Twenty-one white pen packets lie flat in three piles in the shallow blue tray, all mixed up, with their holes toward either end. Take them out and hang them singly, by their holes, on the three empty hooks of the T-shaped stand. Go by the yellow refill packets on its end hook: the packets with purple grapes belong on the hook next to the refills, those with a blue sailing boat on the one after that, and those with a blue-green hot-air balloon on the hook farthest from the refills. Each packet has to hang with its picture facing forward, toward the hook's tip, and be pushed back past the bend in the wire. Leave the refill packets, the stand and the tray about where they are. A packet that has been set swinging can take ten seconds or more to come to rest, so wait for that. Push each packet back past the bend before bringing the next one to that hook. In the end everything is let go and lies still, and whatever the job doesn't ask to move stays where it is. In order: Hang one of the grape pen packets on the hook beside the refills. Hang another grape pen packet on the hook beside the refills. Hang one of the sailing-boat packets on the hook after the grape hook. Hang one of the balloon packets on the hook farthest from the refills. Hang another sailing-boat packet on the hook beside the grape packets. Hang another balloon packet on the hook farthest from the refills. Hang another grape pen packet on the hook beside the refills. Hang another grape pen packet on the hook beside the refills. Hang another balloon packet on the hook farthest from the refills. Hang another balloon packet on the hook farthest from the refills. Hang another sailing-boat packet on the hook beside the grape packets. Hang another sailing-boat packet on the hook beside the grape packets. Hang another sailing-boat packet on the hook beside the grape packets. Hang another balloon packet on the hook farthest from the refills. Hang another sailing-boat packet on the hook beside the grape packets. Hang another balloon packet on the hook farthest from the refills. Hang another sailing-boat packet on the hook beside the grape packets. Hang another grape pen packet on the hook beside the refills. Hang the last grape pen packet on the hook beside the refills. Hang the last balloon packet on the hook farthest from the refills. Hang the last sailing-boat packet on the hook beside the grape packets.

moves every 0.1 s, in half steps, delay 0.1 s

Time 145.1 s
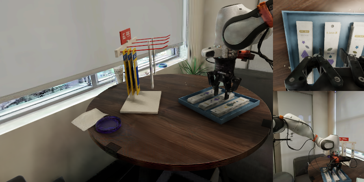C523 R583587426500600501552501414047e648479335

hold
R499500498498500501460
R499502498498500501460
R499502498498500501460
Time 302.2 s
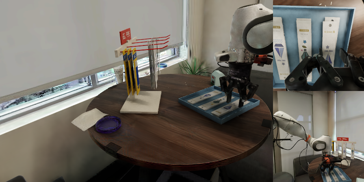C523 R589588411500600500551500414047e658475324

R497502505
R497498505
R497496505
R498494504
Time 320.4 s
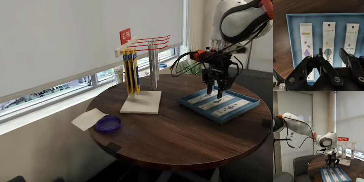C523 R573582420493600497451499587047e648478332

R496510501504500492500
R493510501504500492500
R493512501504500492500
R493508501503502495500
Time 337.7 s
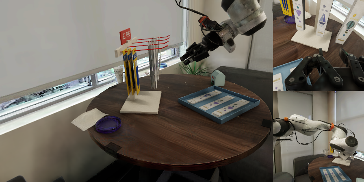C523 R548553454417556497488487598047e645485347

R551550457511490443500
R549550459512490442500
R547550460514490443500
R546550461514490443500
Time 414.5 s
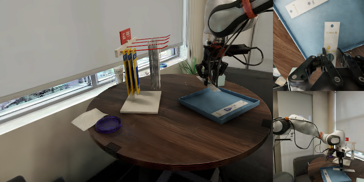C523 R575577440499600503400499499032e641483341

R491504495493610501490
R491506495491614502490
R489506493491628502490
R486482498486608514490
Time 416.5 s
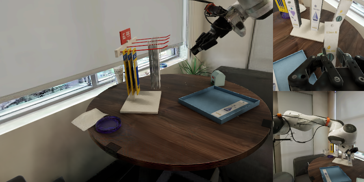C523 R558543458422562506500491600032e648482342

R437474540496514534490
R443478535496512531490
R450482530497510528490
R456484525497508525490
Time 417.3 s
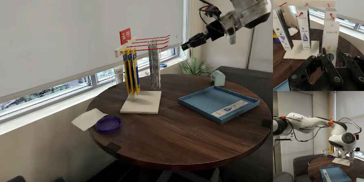C523 R549538464410542515515499599032e646483345

R467496510499506518490
R475498510500502513490
R479496506502500509490
R482494506502500509490
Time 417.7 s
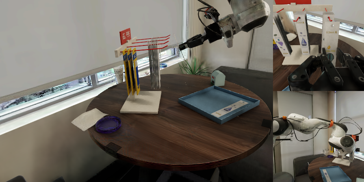C523 R546538465409537517519501598032e645484345

R482494506503498508490
R484496505502498506490
R487498506
R489498506
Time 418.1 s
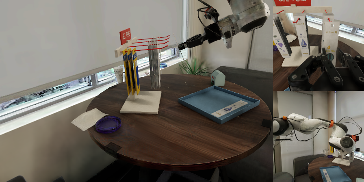C523 R546538465408535518519501598032e645484345

R492496506
R492494506
R494494505
R497496502
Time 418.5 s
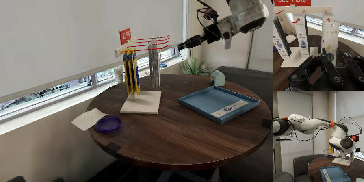C523 R545538465408534518519501598032e644484346

hold
hold
hold
hold
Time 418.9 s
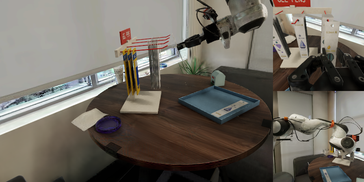C523 R544537466408534518519500598032e644485346

hold
hold
hold
R493500501
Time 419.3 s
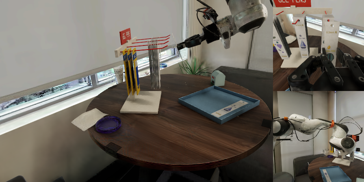C523 R544537466407534517518501598032e644485347

R488500502
R486500501
R487500503
R490500503
R492500503
R494500502
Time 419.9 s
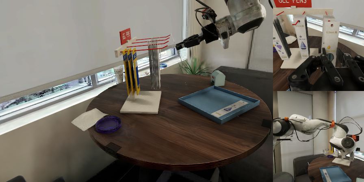C523 R543537466407534517518500598032e643485347

R494502502
R496502501
R496502501
R496502501
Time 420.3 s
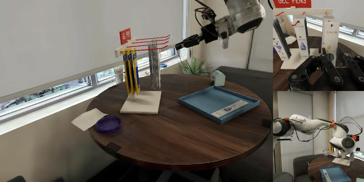C523 R542537466407534517518501598032e643485347

hold
hold
hold
hold
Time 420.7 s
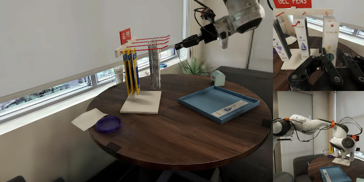C523 R542537466407534516518501598032e643485347

R501500504
R498500504
R497502502
R494502502
R494504502
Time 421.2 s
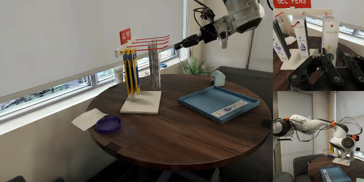C523 R541537466407534517518501598032e643486347

R494504502
R492504503
R492504503
R492502503
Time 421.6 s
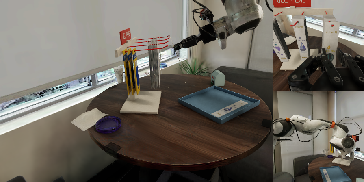C523 R540538466408534517518501598032e642486348

R497502502
R497500502
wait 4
R493504501500500503490
R484506502501500504490
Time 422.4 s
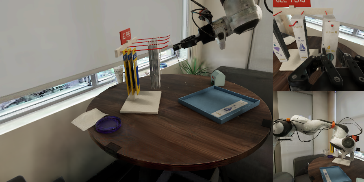C523 R540538466408534517518501598032e642486348

R472510504504500515490
R463512509507500525490
R459514509509500531490
R459510509510498533490
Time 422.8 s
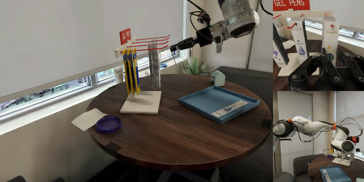C523 R536539467405527519520503598032e640488350

R465502507511496530490
R479498506510494523490
R484498505509494518490
R487498503509494518490
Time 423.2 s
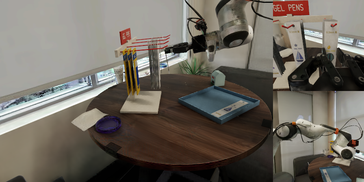C523 R530541468403514520521503598032e637491353

R486496501509496518490
R486496501509496518490
R486496501509496518490
R486496501508494517490
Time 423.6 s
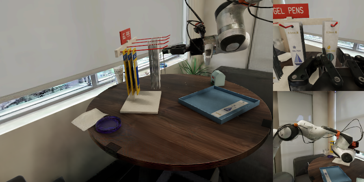C523 R527541469402506521521503598032e636493355

R493496501507494512490
R498496501507496509490
R503496500507496505490
R504496499507496505490
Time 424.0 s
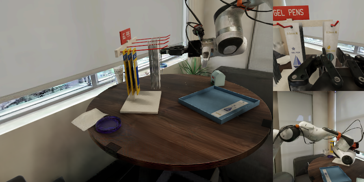C523 R525541469402502520520503598032e636494357

R506496498507496505490
R506496498507496505490
R506496498505496503490
R504496499
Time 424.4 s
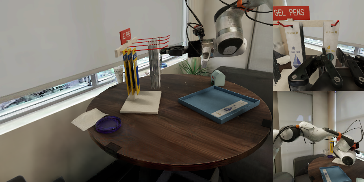C523 R525541469402501519519502598032e636494357

R502496496
R499496496
R499498496
hold
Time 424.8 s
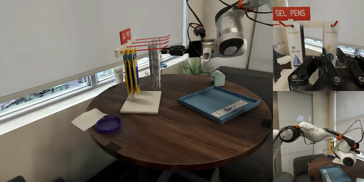C523 R526540469402499518518501598032e636495358

hold
hold
R502498499500500500515
R502498499500500500515
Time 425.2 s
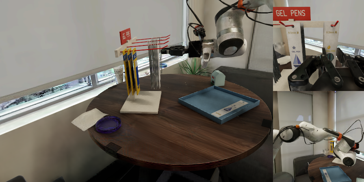C523 R526540469402499518518501598032e636495358

R531498494500500500515
R560500488500500500509
R583506473504492486500
R596512454510484471500
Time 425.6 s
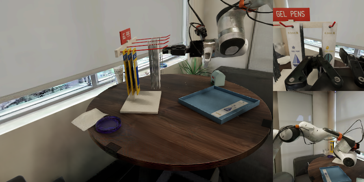C523 R530540470402499518518500598047e638493357

R597518436516476459500
R590518424515474455500
R584524416514472453500
R581528413514472453500
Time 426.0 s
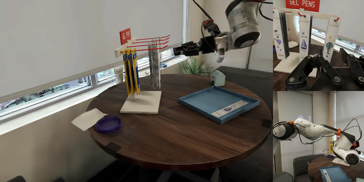C523 R541542464402516508506488599047e643489354

R580534414514474453500
R580536414514474453500
R577536414516474452500
R574536413516474452500
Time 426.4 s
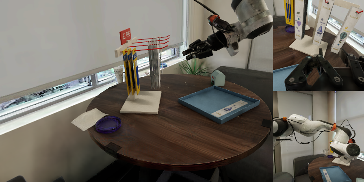C523 R551547454407538496487478597047e647485348

R573534414516476452500
R573534414516476452500
R574536416516476452500
R575536418516476452500
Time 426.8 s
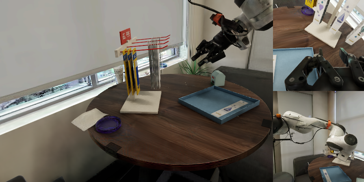C523 R560552443420559488467474591047e651481341

R575536420518476452500
R573538422518478452500
R572538423520478454500
R568538425522478454500
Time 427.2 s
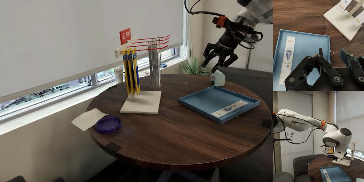C523 R570559433439577484448476582047e654478335

R567540429522478454500
R562542433525478455500
R557546437526478456500
R555550441528478458500
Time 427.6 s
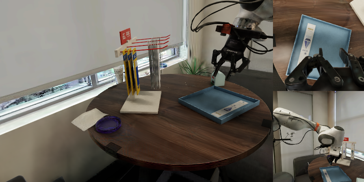C523 R579565422461591483431484570047e657476328

R552554446528478458500
R545554454527480460500
R532540467523486471500
R521536481523486474500
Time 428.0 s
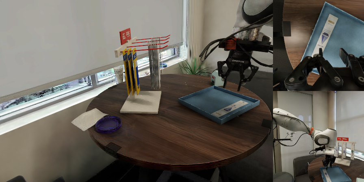C523 R587575412487599489418495557047e659475323

R517532492521486475500
R510526500521488478500
R502514503518446488500
R498506507514408499500
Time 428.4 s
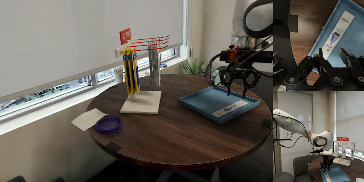C523 R590580410498600494413502550047e659475322

R496500511511416501500
R498498514508398504500
R498496514508382504500
R498496514508402504500
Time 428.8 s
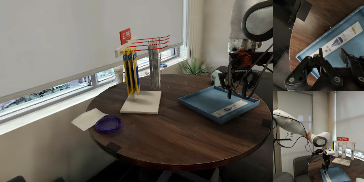C523 R590581409501600496400501506047e659475322

R498496514508390504500
R497496515508378504500
R497496515508400504500
R498496517508390504500
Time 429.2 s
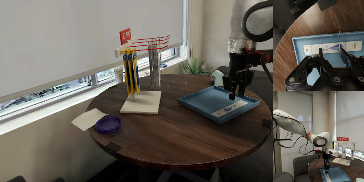C523 R590581409501600496412499452047e659475322

R498496517508380504500
R498496517508402504500
R498496517508390504500
R497496515508378504500
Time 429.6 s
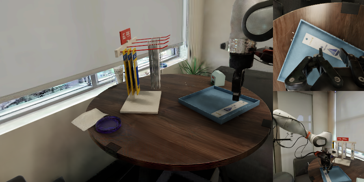C523 R590581409501600496450497414047e659475322

R497496515508400504500
R497496515508390504500
R498496517508380504500
R498496517508402504500
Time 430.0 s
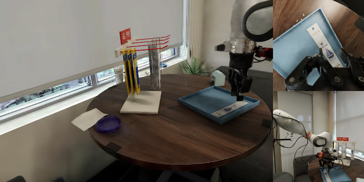C523 R590581409501600496503496400047e659475322

R498504517508432504500
R497512515510458503500
R495516517510470503500
R495520517510478503500
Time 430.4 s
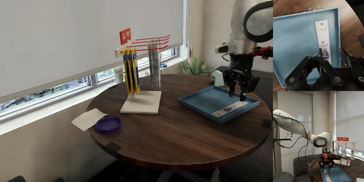C523 R590582409501600496538496407047e659475322

R494520518510480503500
R495520519510482503500
R495516519510484503500
R495510519510488503500
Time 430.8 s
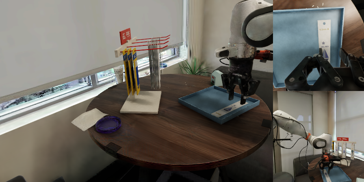C523 R590585409501600496546496411047e658475323

R495504519508492504500
R494500518508494504500
R492498519508496504500
R492498519508496504500
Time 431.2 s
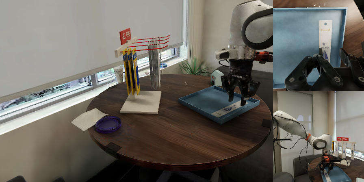C523 R590586409501600496549496413047e658475324

R492498519510496503500
R494498515507498502500
R497500510
R498500504
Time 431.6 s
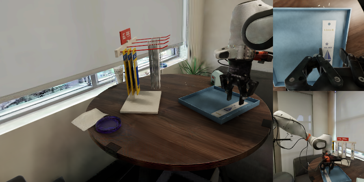C523 R589586411500600499550499413047e658475324

hold
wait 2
R503508500
R503514500
R503520500
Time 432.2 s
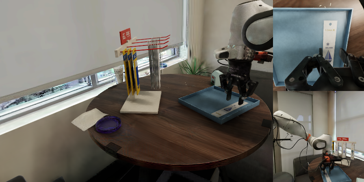C523 R589586411500600500550500413047e658475324

R501522502
R501522502
R501520502
R501518502
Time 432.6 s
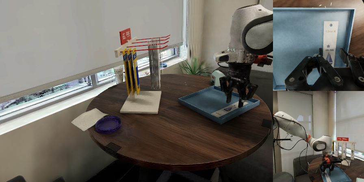C523 R590589411500600500550500413047e657475325

R500510500
R498504501
R498500501
hold
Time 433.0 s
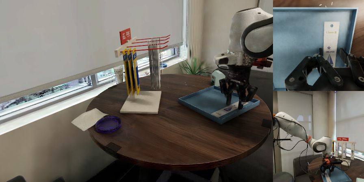C523 R590591411500600500550500413047e656475325

hold
R500500500501500502460
R500500500501500502460
R500500500501500502460
R502500499500500500465
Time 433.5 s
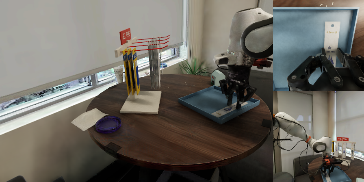C523 R589591412500600501550501413033e656475325

R502500499500500500468
R502500499500500500468
R502470499500500500468
R502440499
R502418499500516500490
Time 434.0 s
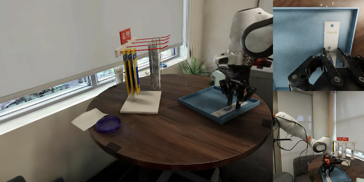C523 R589590412499600501550501413032e657475325

R505404496497532500490
R505424493496578498490
R505450493496612498490
R505474493495598497490
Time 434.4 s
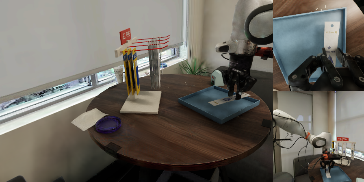C523 R589580412497600502523503403032e660474322

R505488493493610495490
R505490493493622495490
R503490495493600495490
R503490495493612495490
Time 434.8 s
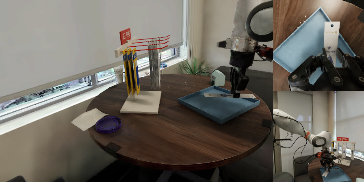C523 R589579412497600502476501403032e661474321

R503490495495624497490
R503490495495602497490
R502490493495612497490
R502492493493624498490
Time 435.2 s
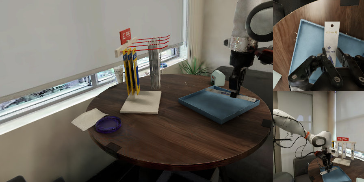C523 R589579412498600502430500429032e661474321

R502492493495602497490
R502492493493612498490
R502492493493624498490
R502492493493600498490
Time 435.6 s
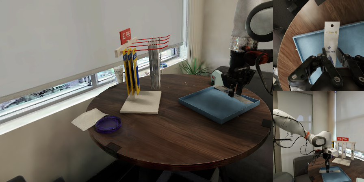C523 R589579413498600502403498477032e660474321

R501492492493612498490
R501492492493622498490
R500492490493602498490
R500492490493614498490
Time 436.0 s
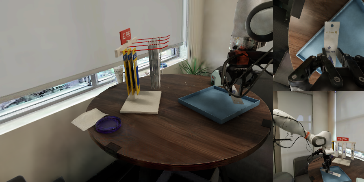C523 R590579413498600502405497532032e660474320

R500492490492624499490
R500492490493602498490
R490464497487574513490
R480434503485550527490
